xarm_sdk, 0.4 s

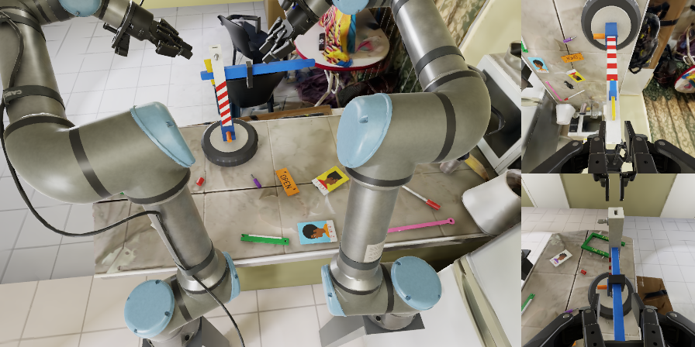R 636 -19 401, -6 71 -70, 100 8 0, 45. L 623 202 439, 6 -73 -68, 100 9 -1, 27. Camera -155 49 945, 56 -3 -83, -9 -100 -3
right.set_servo_cartesian([636.1, -19.5, 401.2, 179.7, -45.4, 94.9])
right.set_gripper_position(435)
left.set_servo_cartesian([623.5, 202.0, 438.5, -179.5, 47.2, 95.3])
left.set_gripper_position(259)

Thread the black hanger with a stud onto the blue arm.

right.set_servo_cartesian([576.2, -99.4, 399.4, 178.2, -38.3, 101.1])
right.set_gripper_position(580)
left.set_gripper_position(254)
